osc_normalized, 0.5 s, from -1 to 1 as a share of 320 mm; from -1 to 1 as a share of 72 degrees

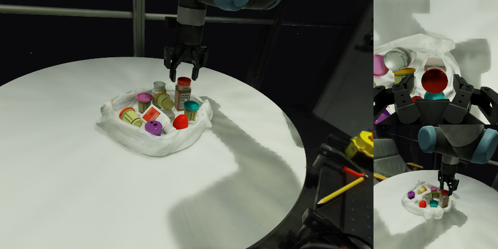R 657 -78 118, 0 0 -100, -50 -87 0, 63. Camera 299 457 383, 42 -70 -57, -80 -58 12

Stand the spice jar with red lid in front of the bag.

[-0.001, 0.004, 0.017, -0.001, -0.002, -0.001, 1.00]
